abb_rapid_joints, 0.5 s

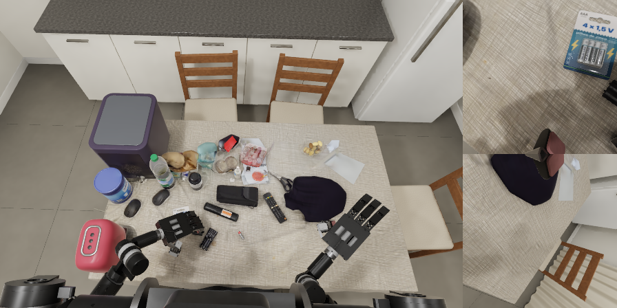R joints 96 -77 -132 -110 -91 86 64, 358 -476 277, 94 2 -33, 2 -100 0, 117, tips -37 84 167, 68 210 227, 65 238 202, 64 257 170. L joints 80 72 120 102 136 50 35, 289 236 67, -50 -55 -66, -80 0 60, 110, tips -32 -93 163, 40 -208 205, 35 -234 180, 31 -255 151. Camera 79 -17 1371, 47 1 -88, 3 -100 0
T_ROB_R: MoveAbsJ [95.6,-77.3,-132.4,-110.1,-91.5,85.8,63.8], vmax, fine, tool0;
T_ROB_R: g_MoveTo 117.0;
T_ROB_R: Set_thumb [-37.3,84.3,166.9];
T_ROB_R: Set_index [68.5,210.2,226.8];
T_ROB_R: Set_middle [65.0,238.1,202.2];
T_ROB_R: Set_ring [64.2,257.1,169.6];
T_ROB_L: MoveAbsJ [79.7,71.7,120.5,102.2,135.6,49.9,34.6], vmax, fine, tool0;
T_ROB_L: g_MoveTo 110.4;
T_ROB_L: Set_thumb [-32.1,-92.6,163.2];
T_ROB_L: Set_index [40.0,-208.1,205.0];
T_ROB_L: Set_middle [34.9,-234.2,180.3];
T_ROB_L: Set_ring [31.3,-255.0,151.0];

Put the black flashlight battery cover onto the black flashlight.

T_ROB_R: Set_index [67.9,210.1,226.7];
T_ROB_R: Set_middle [64.8,238.1,202.1];
T_ROB_R: Set_ring [63.5,256.9,169.6];
T_ROB_L: MoveAbsJ [74.8,63.8,123.9,103.7,120.2,52.7,42.8], vmax, fine, tool0;
T_ROB_L: Set_thumb [-32.6,-92.4,163.0];
T_ROB_L: Set_index [40.6,-208.0,204.9];
T_ROB_L: Set_ring [31.1,-255.0,151.0];
